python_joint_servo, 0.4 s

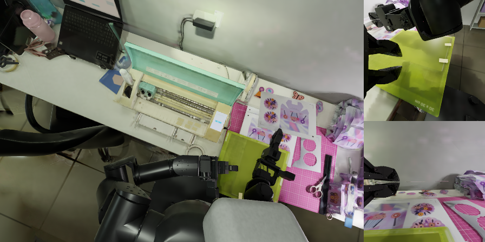R joints -1 -29 43 -95 -128 -45 20, 516 -246 100, 99 -10 -12, -12 1 -99, 2. L joints -5 30 -53 -114 -71 -13 -50, 259 -97 56, 20 -62 -76, -24 72 -65, 25. Camera 167 146 1051, 22 8 -97, 36 -93 0
right.servo_j([-0.018, -0.506, 0.749, -1.657, -2.229, -0.789, 0.352])
right.gripper.move(0.002)
left.servo_j([-0.094, 0.531, -0.917, -1.994, -1.246, -0.226, -0.868])
left.gripper.move(0.025)

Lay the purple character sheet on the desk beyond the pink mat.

right.servo_j([-0.200, -0.317, 0.768, -1.388, -2.259, -0.828, 0.264])
right.gripper.move(0.014)
left.servo_j([-0.062, 0.710, -0.804, -2.060, -1.138, -0.292, -0.671])
left.gripper.move(0.060)
